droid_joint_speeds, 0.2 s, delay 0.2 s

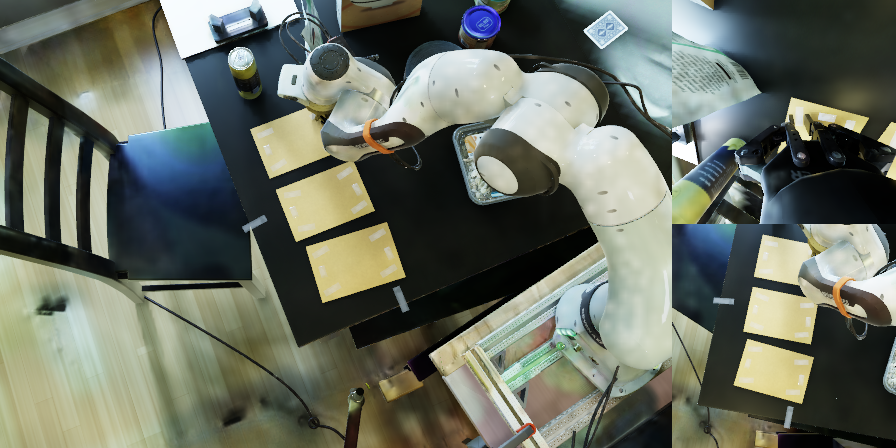R joints 9 56 9 -89 -22 154 -61, 705 210 19, 21 1 -98, -98 -7 -21, 24. Camera 152 485 1383, 22 -12 -97, -54 -84 -1

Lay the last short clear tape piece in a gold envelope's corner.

[0.00, -0.60, 0.05, -0.63, -0.01, 0.03, 0.12, 0.45]
